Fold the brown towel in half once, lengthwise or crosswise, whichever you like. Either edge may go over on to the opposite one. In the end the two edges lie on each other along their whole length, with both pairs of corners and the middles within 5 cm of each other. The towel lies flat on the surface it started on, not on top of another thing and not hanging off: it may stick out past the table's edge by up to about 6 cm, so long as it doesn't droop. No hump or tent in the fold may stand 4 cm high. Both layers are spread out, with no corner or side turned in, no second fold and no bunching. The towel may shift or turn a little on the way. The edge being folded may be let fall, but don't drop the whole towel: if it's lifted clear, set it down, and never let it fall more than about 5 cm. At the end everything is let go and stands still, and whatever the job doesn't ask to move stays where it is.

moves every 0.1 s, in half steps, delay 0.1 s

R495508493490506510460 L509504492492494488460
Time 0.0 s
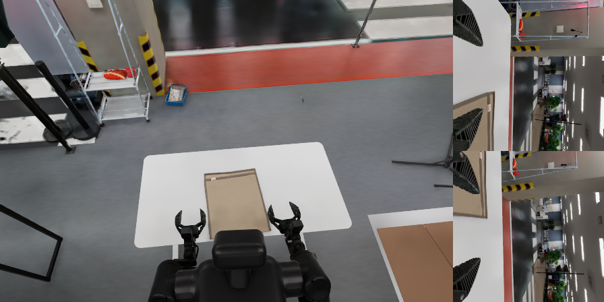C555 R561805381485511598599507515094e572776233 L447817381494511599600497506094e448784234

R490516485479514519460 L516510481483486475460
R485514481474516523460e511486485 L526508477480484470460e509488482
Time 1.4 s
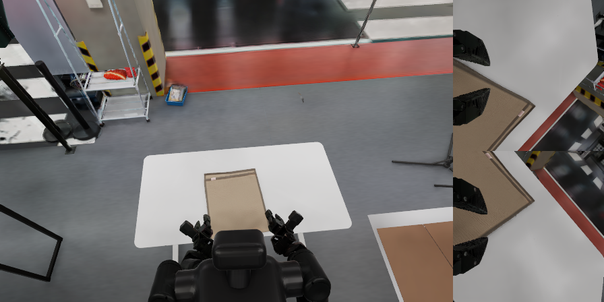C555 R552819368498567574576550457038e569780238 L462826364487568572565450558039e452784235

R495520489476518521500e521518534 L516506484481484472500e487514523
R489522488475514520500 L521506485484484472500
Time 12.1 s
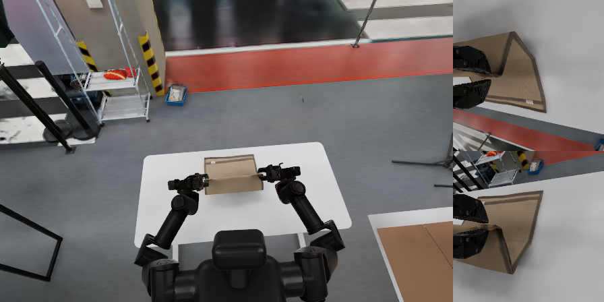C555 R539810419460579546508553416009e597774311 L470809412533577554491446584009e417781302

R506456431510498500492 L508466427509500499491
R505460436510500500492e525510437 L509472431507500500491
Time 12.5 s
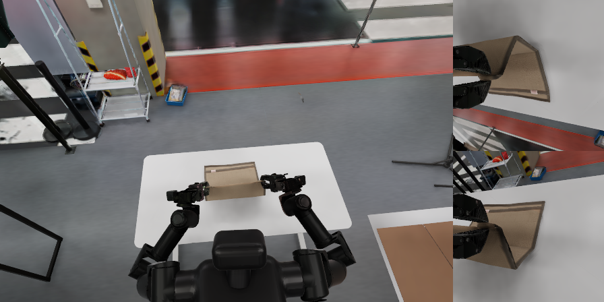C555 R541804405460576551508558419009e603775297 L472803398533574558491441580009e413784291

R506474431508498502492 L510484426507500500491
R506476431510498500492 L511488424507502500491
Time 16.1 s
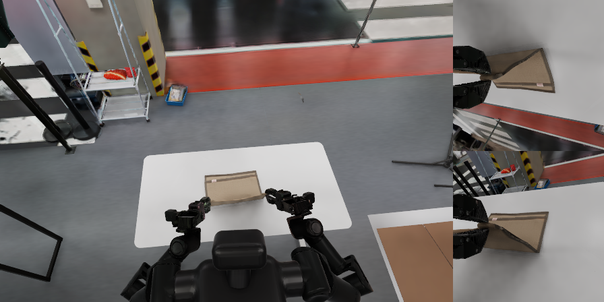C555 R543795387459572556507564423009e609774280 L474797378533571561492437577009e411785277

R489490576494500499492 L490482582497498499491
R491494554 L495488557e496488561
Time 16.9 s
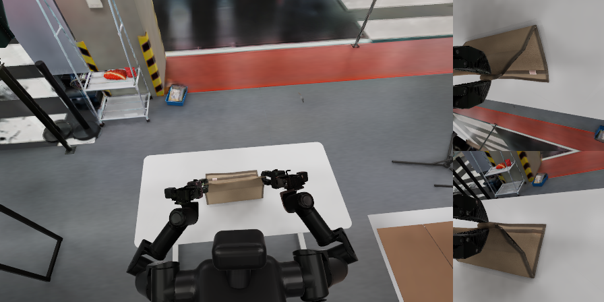C555 R540795411459576551508558419009e603772306 L471796403534575558491442581009e413781299

R490516567494500499492 L494510569494500499491e501474558
R490510546 L495504549
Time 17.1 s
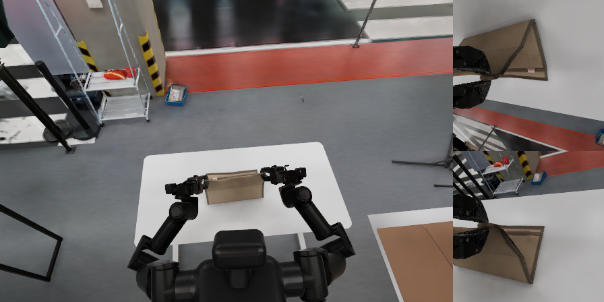C555 R539796418460577550508557418009e601771311 L470797410534576556490444582009e413779303

R493514536496498501492 L497508538498500501491
R495518532494500499492 L501512533
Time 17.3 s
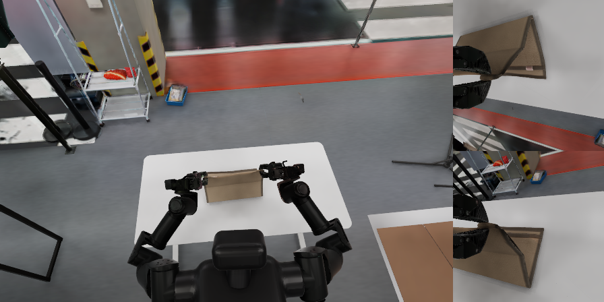C555 R538797422459577548508556418009e599770315 L469798414533576556490444582009e414777306

R497518531 L501512530497502499491
R495514525e497484524 L501508526e500484524
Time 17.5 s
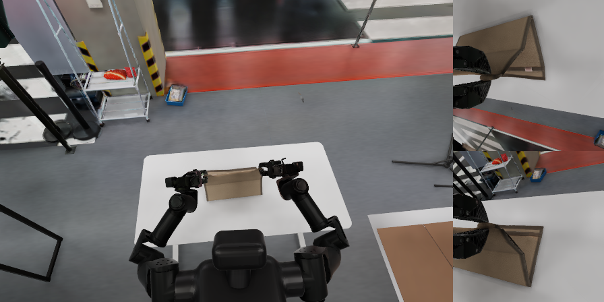C555 R538799425460578548508555417009e598769317 L469800417534577555490445583009e414777308

R496512519497500499492e501484519 L502506521497500499491e497484521
R497510514 L503504515
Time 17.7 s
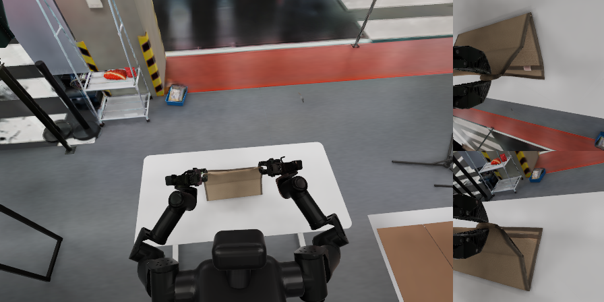C555 R538799427460578547508554416009e598768319 L469801419534577554490446583009e414775310

R497510514 L503504515
R497512514497498499492 L503504515
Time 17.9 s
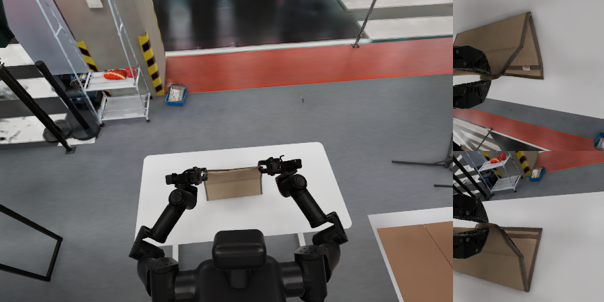C555 R538800429460579547508554416009e597768321 L469801420534577554490446584009e414775311

R497510514 L503504515497502499492
R498510511 L505504514
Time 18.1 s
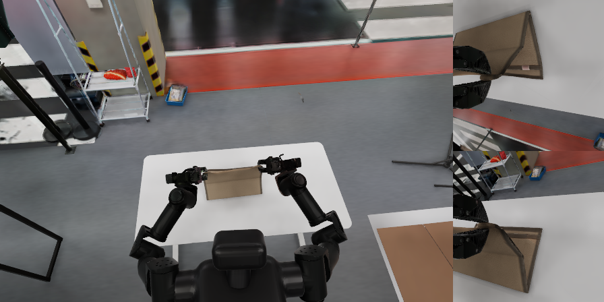C555 R538801430460579546509553416009e596767322 L469802422534578553490447584009e415774312

R499508506 L503500508
R498506501 L504500502
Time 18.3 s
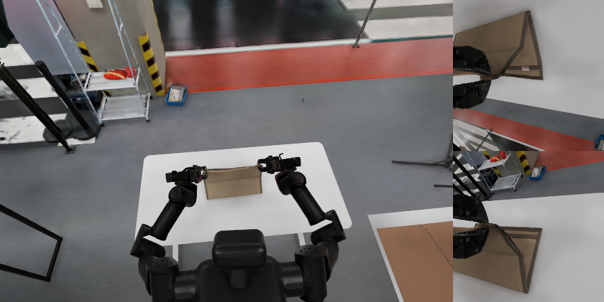C555 R538801431460579546509553416009e596767322 L469802423534578553490447584009e415774313

R499504498 L506498501
R499504498 L506498501
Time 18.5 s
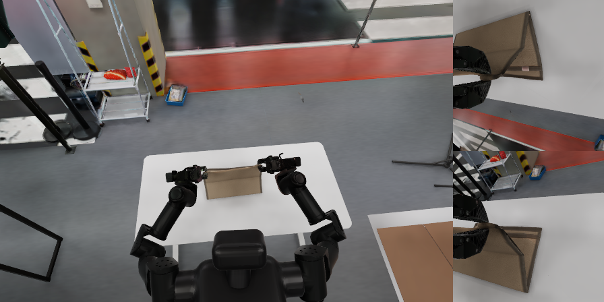C555 R538801431460579546509553416009e596767323 L469802423534578553490447584009e415774313

R499504498 L504498499
R499504498 L504498499
R499504498 L504498499
R499504498 L504498499
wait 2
R496520522496500501492 L500516524
R492536549 L497532548497500499491
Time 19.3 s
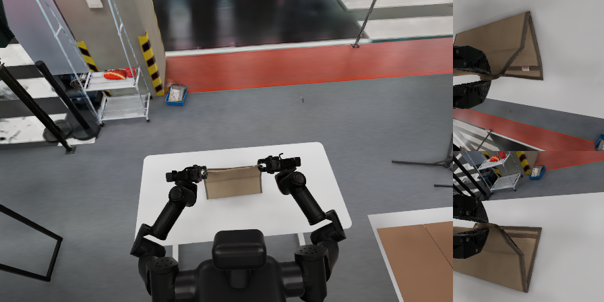C555 R538803433460580545509552415009e594766324 L469803424534578553491447584009e416773314

R490540560496500501492 L493542561493498500491
R492526542 L496526544
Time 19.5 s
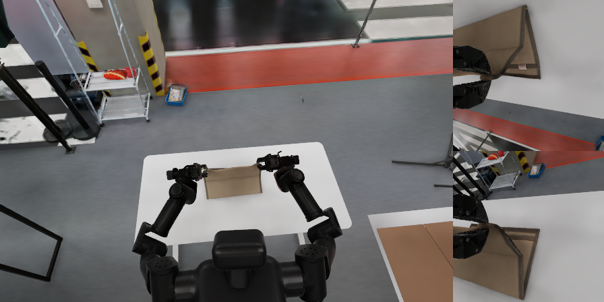C555 R537807439460580544509551415009e591765328 L468808430534579551490449585009e418772318

R494530538496500501492 L496530539497500499491
R492542544494500499492 L494544545496500498491
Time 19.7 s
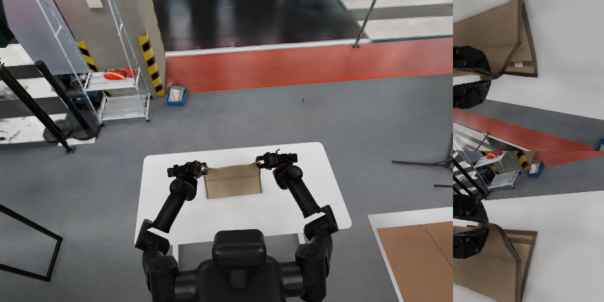C555 R537810442460581543508550414009e588763332 L468810434534579550490450586009e421770321

R492550544494500499492 L493552546
R494534533 L495536535496500501491
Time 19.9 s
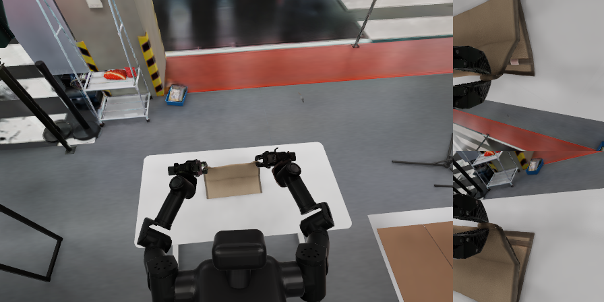C555 R536815447460582542509549413009e584761335 L467816439535580549490451587009e423769324

R496532522497500499492 L499534523
R496532519497500499492 L498532518497500499491
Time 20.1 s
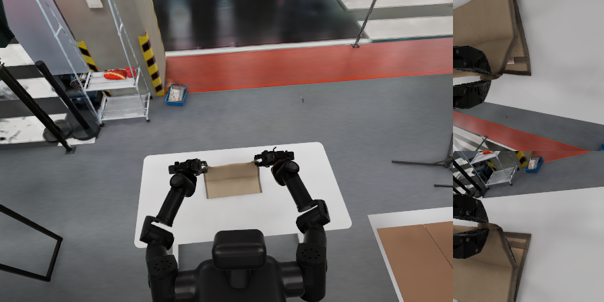C555 R536819449460582541508548413009e580759338 L467819441535581548491452587009e425767326

R497532514 L496534512
R498524511497500499492 L499526513
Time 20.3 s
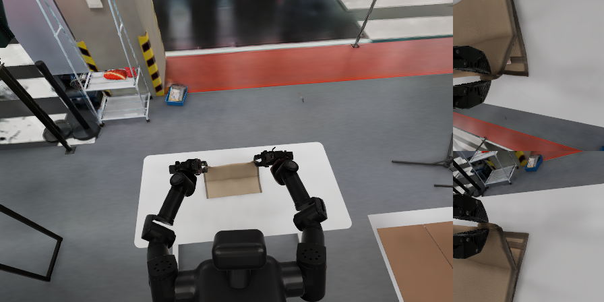C555 R535822451460582540508547412009e577758340 L467822442535581547490453588009e426766328

R497518509 L500522510
R498514508 L500518507497498499491
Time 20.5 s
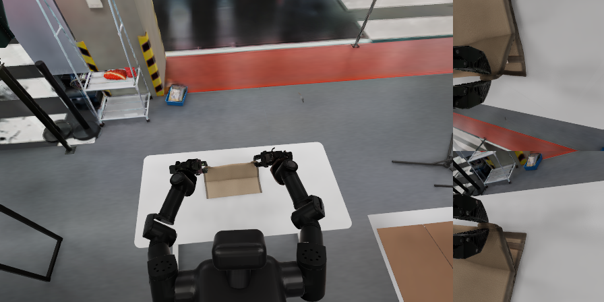C555 R535824452460583540508546412009e575756342 L467824443535581547490453588009e428766329

R497514507 L499516506
R499514506499500498492 L500514507
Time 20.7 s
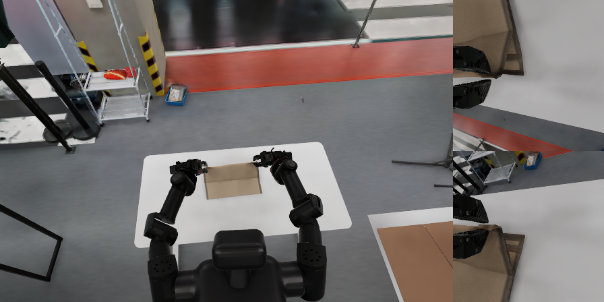C555 R535826452460583540508546412009e573755343 L467826444535581547490454588009e429765329

R497512507 L499514506
R497512507 L499514506
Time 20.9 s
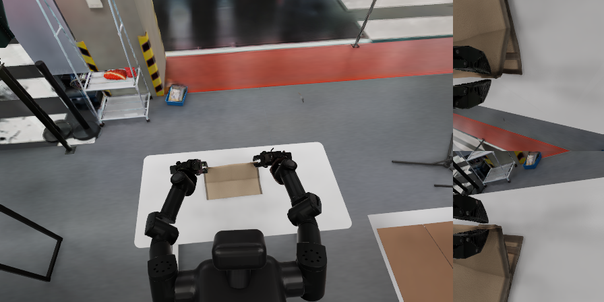C555 R535827453460583539508546412009e571753344 L467828445535581547490454588009e430764330

R501508504 L498508504
R501502502e485482510 L498504501e496490508
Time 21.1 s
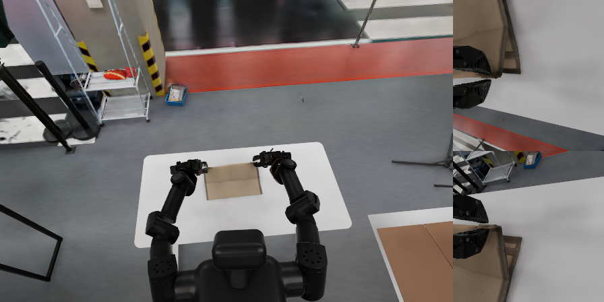C555 R535828453460583539508546412009e570752345 L467829445535582546490454588009e430764331

Re490488507 Le495490506
R496498501e492490506 L496500501
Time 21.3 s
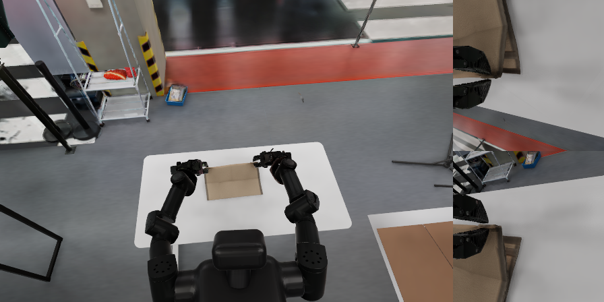C555 R535829453461583539509546412009e569751346 L467829445535581546490454588009e429763331

Re492490506 L497500502
Re493490507 L496500501
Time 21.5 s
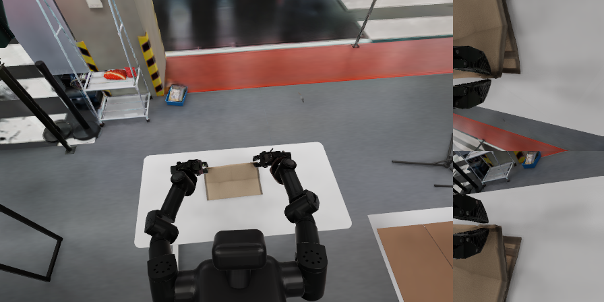C555 R535829453461583539508546411009e569751346 L467829445535582546490454588009e429763331

Re493490507
Re493490507
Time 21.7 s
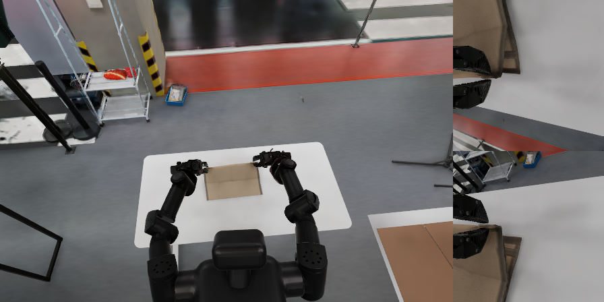C555 R535828453461583539509546411009e569751346 L467828445535581547490454588009e429763331

Re492490506
Re492490506
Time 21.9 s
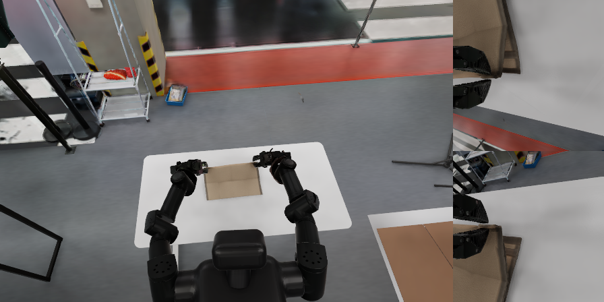C555 R535828453461583539509546412009e569751346 L467828445535581547490454588009e429763331

Re492490506
Re493490505
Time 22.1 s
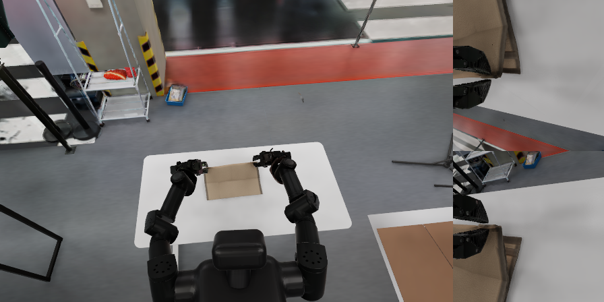C555 R535828454461583539509546412009e569751346 L467828445535581547490454588009e429763331

Re492490506
Re492490506
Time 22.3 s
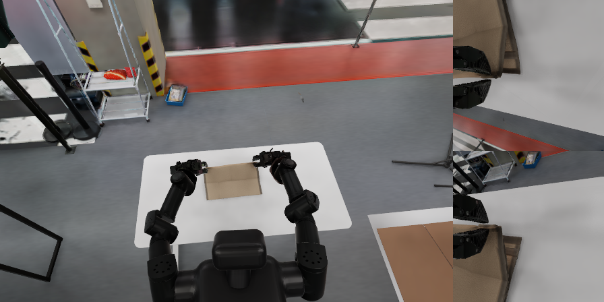C555 R535828453461583539509546412009e569751346 L466828445535581547489454588009e429763331

R502500499497500499517e492490506 L503502501498500501516
R502502499497500499517e492490506 L502502499498500501516
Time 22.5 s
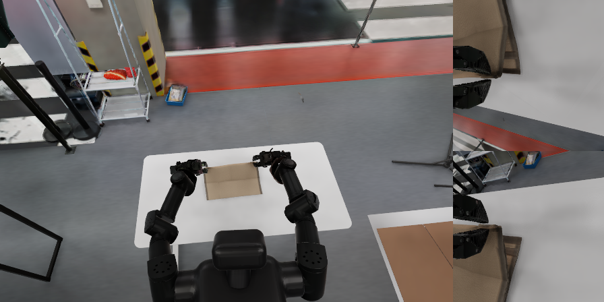C555 R535829453461583539509545411010e568750346 L466829445534582546489454588010e429763331

R501498502500500500515 L503498501500502500514
R503500501500500500506 L498500501500500500506
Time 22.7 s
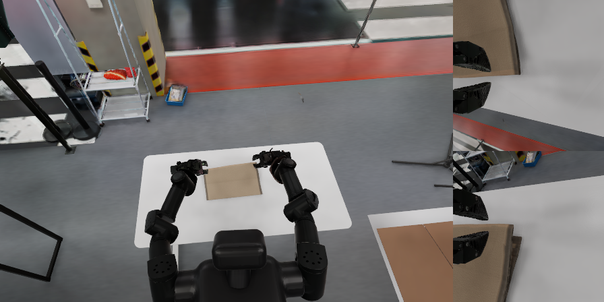C555 R535828453461583539509545411023e568750346 L467828445535582546490454588022e429763331

R503502501 L496500501
hold
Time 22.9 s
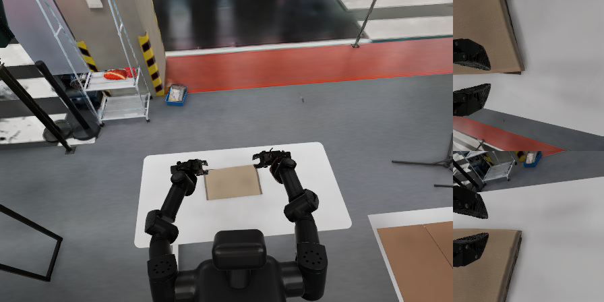C555 R535829453461584538509545411024e568750347 L467829445534582546490454588024e429763331

R499496503e503504498
Re507508495
